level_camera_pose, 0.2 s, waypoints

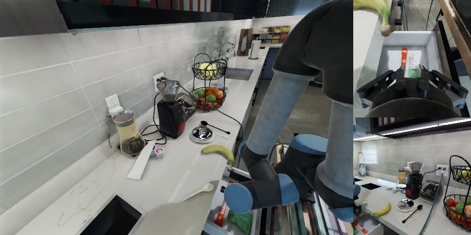R 230 667 343, 30 84 45, 85 -2 -53, 40. Camera 607, -4 55 84, 100 7 0
R558667336530584545585498447040

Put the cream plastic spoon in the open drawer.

R549642328528590535579498439040
